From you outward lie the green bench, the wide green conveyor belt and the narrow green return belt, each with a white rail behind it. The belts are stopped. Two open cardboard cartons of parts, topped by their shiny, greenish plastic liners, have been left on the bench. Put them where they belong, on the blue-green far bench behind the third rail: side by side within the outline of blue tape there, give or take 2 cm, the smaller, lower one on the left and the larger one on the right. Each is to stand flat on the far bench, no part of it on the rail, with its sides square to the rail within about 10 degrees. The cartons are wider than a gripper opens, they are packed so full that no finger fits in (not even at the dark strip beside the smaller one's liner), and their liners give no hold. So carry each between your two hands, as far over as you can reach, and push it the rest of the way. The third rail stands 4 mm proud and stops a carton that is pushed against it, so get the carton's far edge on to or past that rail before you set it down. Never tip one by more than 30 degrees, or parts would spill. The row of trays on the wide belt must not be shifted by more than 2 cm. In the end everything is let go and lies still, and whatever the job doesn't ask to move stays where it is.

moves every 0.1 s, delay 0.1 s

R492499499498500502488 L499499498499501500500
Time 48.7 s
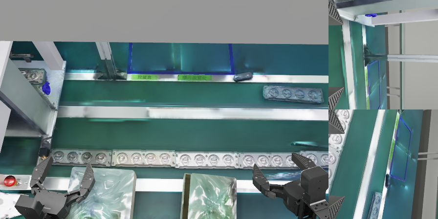C565 R574705309478557579596499528108e569694184 L436706312517523596599497483108e412684164

R484498498497499504488 L498498496499502499500
R472492499496498506462 L495496494498504499484e474487499
R465492498494497507467 L494495492497505499484e468484499
R467489500495497506476e508508531 L494495493498505500486
R468491500498497507460 L495496492498504499479
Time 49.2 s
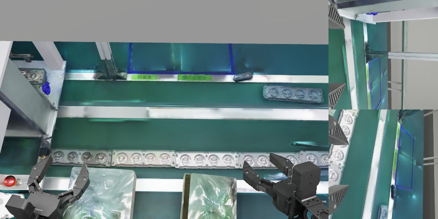C565 R563705307471562572595511529073e571696192 L434704309523526594597494477096e404680164

R482493500497499504465 L496498495498502499485
R479494498494500504473e552482516 L495497495498503500489e485489499
R477494497490500505489e562478524 L495496493497505499500e482486499
R479491496491500505500e557477520 L496497494498504500500
R470485492491499508473e557474518 L496498494498503500486
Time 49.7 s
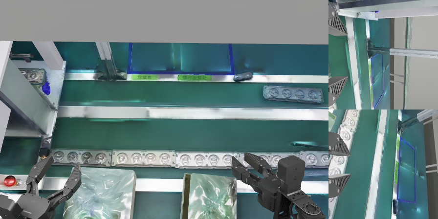C565 R552705307464563569593518532036e578695197 L432702306530529591595491471079e399675163

R463483488490499510474e557470515 L496497491497504498486
R457485486488499511480e554468514 L494497490497505498489
R469494487489500508493e541473509 L495499494499503500500
R472503486490499505489e524483506 L496501494498503500486
R468505488494498504490 L497502490497505499487
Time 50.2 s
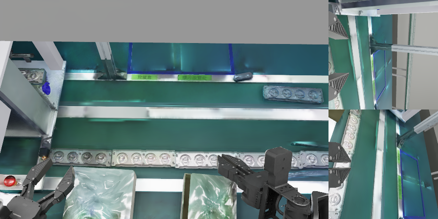C565 R538700304456566561590532530007e595686202 L431701302537531588593488466065e396671161

R463502489496498504495 L495502489497506499490
R475500493498499503500 L495502493498503499500
R475500492499498502500 L495502493498503499486
R470501490499499502500 L497503490497505498487
R462501487498499503500 L495504488496505499490
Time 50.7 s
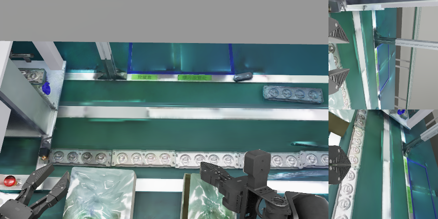C565 R524701299452567557588538529000e595686205 L430701298545533583589483458048e394667160

R475500492 L496503493497503500500
R475500492499499502500 L496503492498503499486
R470500490499499502500 L497503489497505498486
R461500486498498503500 L495505488496505499490e490488500
R475499492 L496503493498503500500
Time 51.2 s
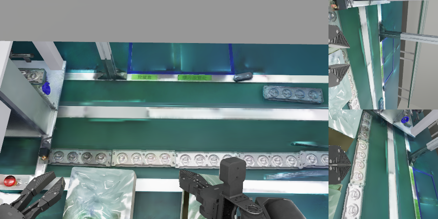C565 R510702294450568554587541528000e590690206 L429702293552536577585479452031e391663159

R475499492499499503500 L497503492498504499486
R470500491499500502500 L497503489497505498487
R462500487498498503500 L495504489496505498490
R474499491499498503500 L496503493497503499500
R479500493499499502500 L496503494498503500491
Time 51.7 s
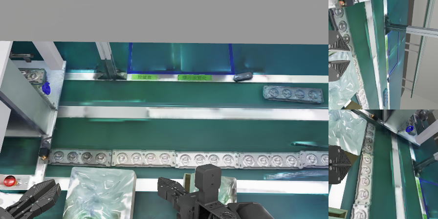C565 R496703289447567552585545529000e581696208 L427704288559538571581474447017e388659160

R479501493498500502500 L498502492498504499491
R477500492 L497503493498503499494
R483500495 L497502495498502499500
R486500496 L498501496
R489500497499500501500 L499502496499502500500
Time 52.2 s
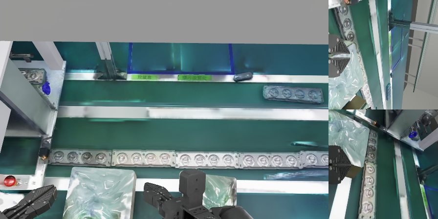C565 R488703286446567550584547528000e574698208 L427704285563539567577471444006e387658160

R491500497e501500504 L499502496499502500494
R492499498e503499504 L498501498499501500495
R493500498500499501500 L498501498
R493500498 L499501497499501500500
R494501498 L499501497
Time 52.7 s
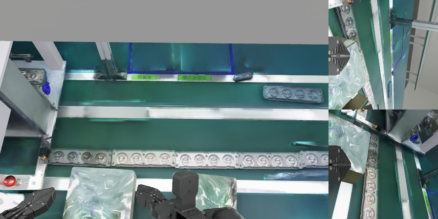C565 R484703285445567549583548528000e573699209 L426705284565539565576470442000e386657160

R494501497 L499501498499501499500
R497501499 L499501499
R498500499e504499504
R499500500e504499504
hold
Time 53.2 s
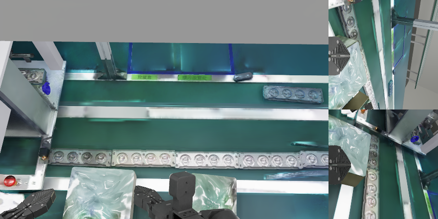C565 R482703284444567549583549528000e572699209 L426705283566539564575469442000e386657160

hold
hold
R500506499501500500500 L500506500
R499512497503500500500 L500511500
R499525491505499500500 L502521500
R497533486507499500500 L503528500
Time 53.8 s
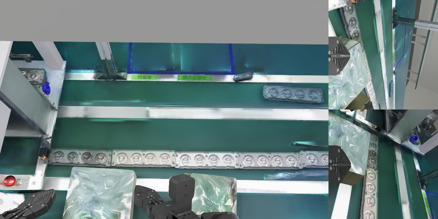C565 R482706285444564552583548530000e574698205 L426708284566539564575469442000e386658161

R499526485 L503521499
R495523485501498500500 L504519499
R493524493504499501500 L506522500
R490525490 L510520499
R488517491 L512512499
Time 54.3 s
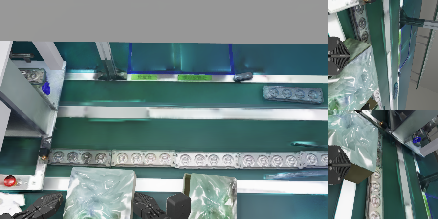C565 R480719281443559557582545535000e579693191 L427719283566539564575469442000e386663163

R488506498 L512505499
R489501499 L510502499
R489498497500499502500 L510499497
R488496494500498503500 L512498496500503498500
R487495493499497504500 L513497495500504498500
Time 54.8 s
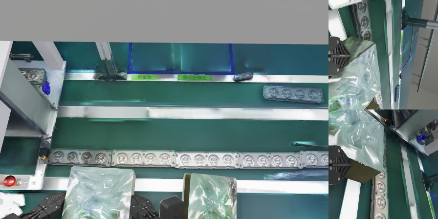C565 R478722281445560558584543534000e577693191 L429722284564540566577470443000e387664163

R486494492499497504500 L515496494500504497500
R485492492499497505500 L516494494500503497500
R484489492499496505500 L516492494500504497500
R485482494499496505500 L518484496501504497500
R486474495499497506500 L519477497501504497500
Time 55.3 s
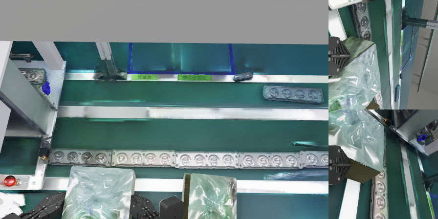C565 R478722281446561558584542534000e577694191 L429722284564541565577470443000e387664164

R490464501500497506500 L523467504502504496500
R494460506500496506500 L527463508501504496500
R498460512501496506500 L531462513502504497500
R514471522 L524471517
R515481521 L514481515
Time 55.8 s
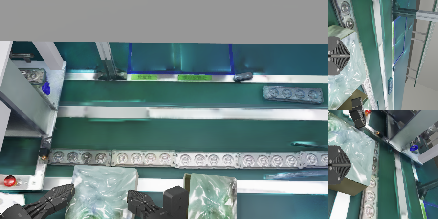C565 R477708284439558554579548537000e575697198 L438708289567538564574468441000e384663166

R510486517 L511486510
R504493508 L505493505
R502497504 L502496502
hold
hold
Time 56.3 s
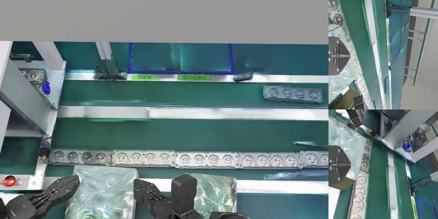C565 R481704289440557556580547537000e575697203 L442704292568537564574468440000e382665169

hold
R502502497 L492501497
R504503493500501499500 L483503494
R507508488 L471511491499498501500
R506512485500501498500 L467515489499498502500
R505514485 L471514489
R501520486 L479522491
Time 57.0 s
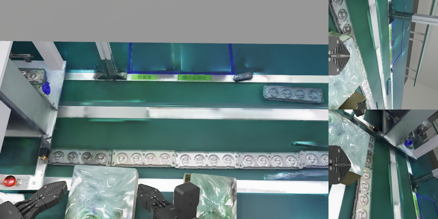C565 R484707285442558557582545536000e578695197 L432706288567538564574469440000e384662165

R501530488499501499500 L484531491499499501500
R500526489 L492525493
R494523491 L501522496
R493524497 L507523497
R494520495 L506518497
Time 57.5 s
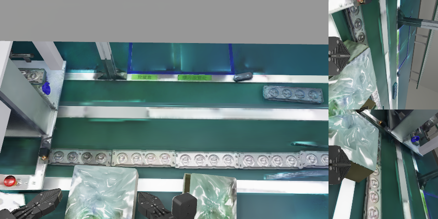C565 R483718282444559558582544535000e580692190 L427718285566539564575470441000e386664164

R493511496 L507509499
R490506499 L509506499
R488503500 L511504498
R489499499500499502500 L510501498
R492498498 L508499498
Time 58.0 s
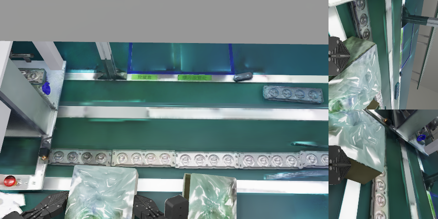C565 R480723282444560557583544535000e578692189 L431722285566539564575469442000e387666165

R491497496499498503500 L508499497500501499500
R490496495499498503500 L509498495500502498500
R488495494499498503500 L511498495500503497500
R488492493499497504500 L512496495500503497500
R487490493499497505500 L513494495500503497500
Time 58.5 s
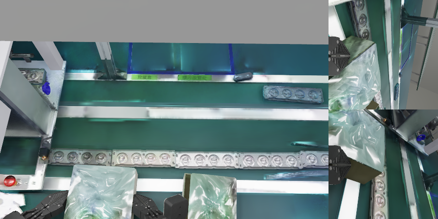C565 R479723282444560558583544535000e578693189 L431722285565539565576470442000e387666165

R487487494500497505500 L514490495500503497500
R487483494500497505500 L514486495500504497500
R486481494500497505500 L513485496501504497500
R486482495500498505500 L513486496501504497500
R487486494500498505500 L513489495501503497500
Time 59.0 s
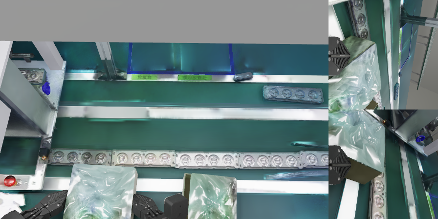C565 R479721282444560557583544535000e578693190 L431720285565540565576470442000e387665164

R487487494500497505500e501501504 L514491495501503497500
R487488494500497505500e502501504 L514492495501503497500
R486489494500497504500 L513492496501503497500
R486489493500497505500 L513493496500503497500
R486489493500497505500 L513493495500503497500
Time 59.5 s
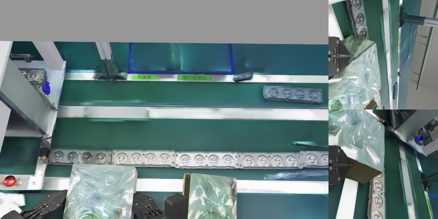C565 R480720282444560558583544535000e578693191 L431719285565539565576470442000e387665164

R486490492500497505500 L513493495501503497500
R486490493500497505500 L513493495501504497500
R486490492499497505500 L513494495501504497500
R486490492499497505500 L513494495501503497500
R486490493500497505500 L513494496501503497500
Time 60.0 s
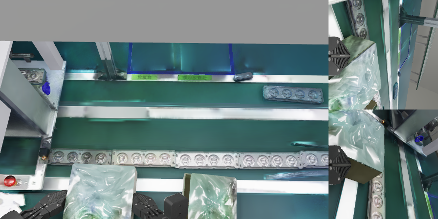C565 R479720282444560557583544535000e578693191 L431719285565539565576470442000e387665164

R487489494500497505500 L514493496500503497500
R487490493500497505500 L514493496500503497500
R487490493499497505500 L514493495501504497500
R486490493499497505500 L513493495501504497500
R486490493500497504500 L513493495501504497500
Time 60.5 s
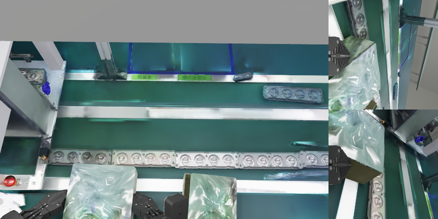C565 R479720282444560557582544535000e578693191 L431719285565539565576470442000e387665164

R487489493500498505500 L513493495501503497500
R486489493500498505500 L513493495500503497500
R486490493500497505500 L513494495500503497500
R486490493500497505500 L513493496501503497500
R486489493499497505500 L513493496501503498500
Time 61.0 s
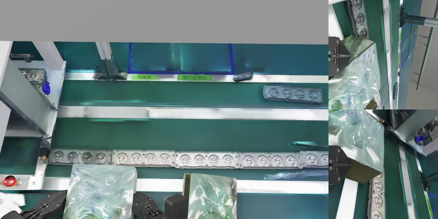C565 R480720282444559558583544535000e578693191 L431719285565539565576469442000e387665164

R486490492499497505500 L513494496501503498500
R486489494500497505500 L513493495501504497500
R487489494500497505500 L514493496501504497500
R486489494500497505500 L513493496500503497500
R486489493500497505500 L513494496500503497500
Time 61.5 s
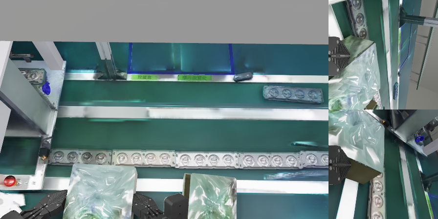C565 R480720282444560557583544535000e578693191 L431719285565539565576470442000e387665164

R486489493500497505500 L513493495501503497500
R486489493500497505500 L513493495501503497500
R486490493500497505500 L513493495501503497500
R486490493500497505500 L513494495500504497500
R486490493499497505500 L513494495500504497500
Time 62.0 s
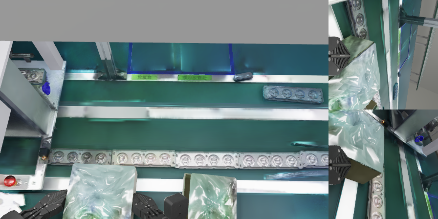C565 R479720282444559558583544535000e578693191 L431719285565539565576470442000e387665164

R486490492499497505500 L513494495500503497500
R486489493500497505500 L513493495501503497500
R486489493500497505500 L513493495501503497500
R487490493500497505500 L513493495501503497500
R487490493500497505500 L514494495501504497500
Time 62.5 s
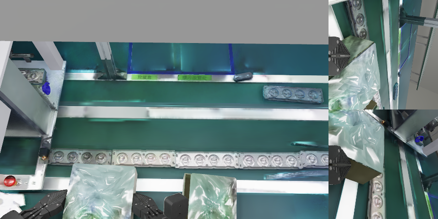C565 R479720282444559557583544535000e578693191 L431719285565539565576470442000e387665164

R487490493500497504500 L514494495501504497500
R487490493499498504500 L514494495500503497500
R486490493499498505500 L513494495500503497500
R486489493500497505500 L513493496501503497500
R486489493500497505500 L513493496501503497500
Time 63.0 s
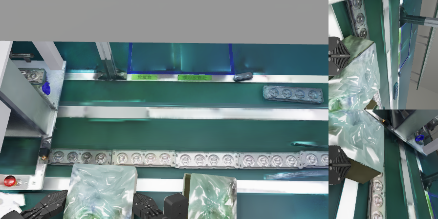C565 R480720282444560558583544534000e578693191 L431719285565539565576470442000e387665164

R485489493500497505500 L512493495501503497500
R485489492500497505500 L512494495500503497500
R486489493500497505500 L512494496500503497500
R487490493500497505500 L512494496501503497500
R488491493500497505500 L511494496501503498500
R489492494500497504500 L510495497501503498500
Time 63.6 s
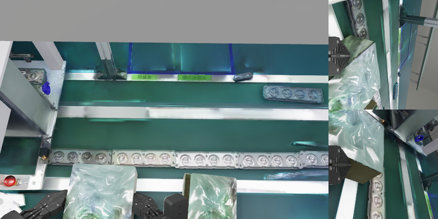C565 R480720282444560558583544535000e578693191 L431719285565539565576470442000e387665164

R490493495500498504500 L509496497500503498500
R491493496500498503500 L508497497500502498500
R492493495500498503500 L508497497
R492493495500498503500 L507496497
R492493496500498503500 L507496497
R492493496500498503500 L507496497
R492493496500498504500 L507496497
R492493496500498503500 L507496497
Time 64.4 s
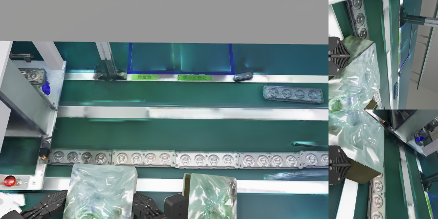C565 R480720282444559558583544535000e578693191 L431719285565540565576470442000e387665164

R492493496500499503500 L507496497
R492493496500499503500 L507496498
R491493496500499503500 L507496498
R491493496500498503500 L507496498
R491493496500498503500 L507496498
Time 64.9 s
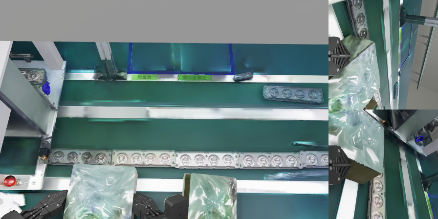C565 R480720282444559558583544535000e578693191 L431719285566539564575470442000e387665164

R491493496500498503500 L507496498
R492493496500498504500 L507496498
R492493496499498504500 L507496498
R492493496499499503500 L507496498
R492493497 L508496498
R492492497501499503500 L507496498
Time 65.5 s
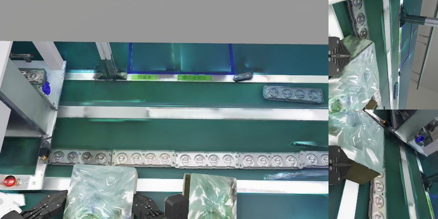C565 R480720282444560557582545535000e578693191 L431720285566539564575470442000e387665164

R492492497501498503500 L507496498
R491493496500498503500e502500503 L507496498
R491493496500498503500 L507496498
R492493496500498503500 L507495498
R492493496500498503500 L507495498
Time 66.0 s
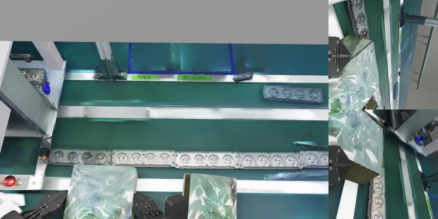C565 R480720282444559558583544535000e579693191 L431720285566540564575469442000e387665164

R492493496500498503500 L507496498
R492493497500499503500 L508496498
R491492496500498503500 L508495498
R491492496500498503500 L508495498
R490491496500498504500 L509494497501502498500
R489490495500498504500 L511493497501503498500
R489486495500498504500 L512489497501503497500
R489483495500498505500 L513486497501503497500
R490477498501497505500 L514480499502503497500
R492474499501497504500 L516476501503503497500
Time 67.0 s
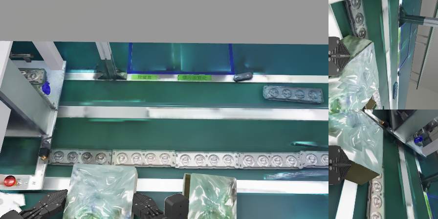C565 R480718282444559557583544535000e579693192 L431718285566539564575469442000e386665164

R495471504502497504500 L519473506503503497500
R498471507502497504500 L522473509503503497500
R502472512503498504500 L526472512504503497500
R503473514503497504500 L528473513504503497500
R506477517503497504500e511499522 L531477516503504497500
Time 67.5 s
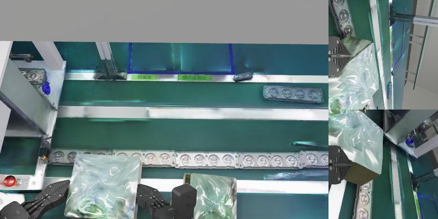C565 R484709288443558559582544537000e580694198 L435709291565537566576471442000e385666167

R509481521503497503500 L533480518503504497500
R511487524502497503500 L535485521502503497500
R512490526501497503500 L536489522501503497500
R505492516501497503500 L529491513501504497500
R504492516501497503500 L528492513502504496500
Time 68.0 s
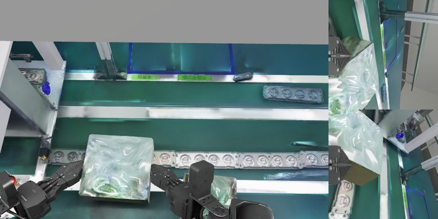C565 R493706301443556560582543538000e586693208 L444705304564536568577473441000e381673179

R506493519501496503500 L530495518501503497500
R504492516501497503500 L528492513501503497500
R504492515501497503500 L528492513501503497500
R505493519501496503500 L530495519500503497500
R504493516501497503500 L528493513500504496500
